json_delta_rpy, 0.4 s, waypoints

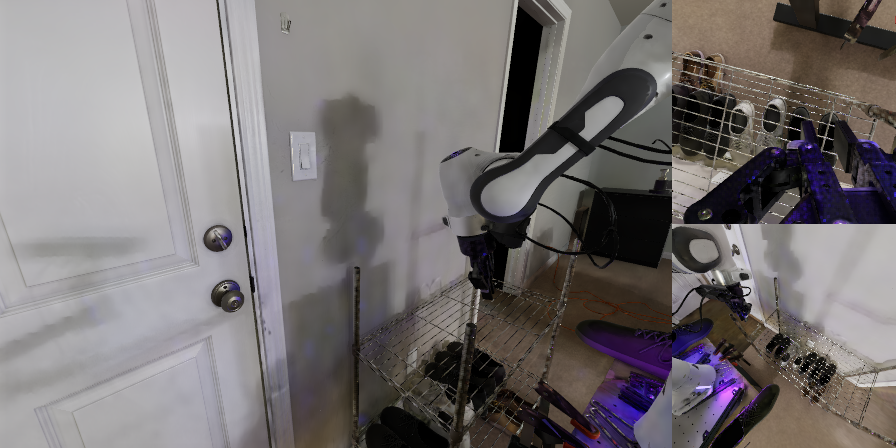R 341 -2 192, -18 -25 -95, -28 94 -19, 19. Camera 70 629 533, 79 -55 -27, -58 -82 -3

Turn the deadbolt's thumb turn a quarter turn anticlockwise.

{"arm": {"position": {"x": 113.9, "y": 117.1, "z": 50.3}, "rotation": {"roll": -9.3, "pitch": -28.2, "yaw": 7.4}}}
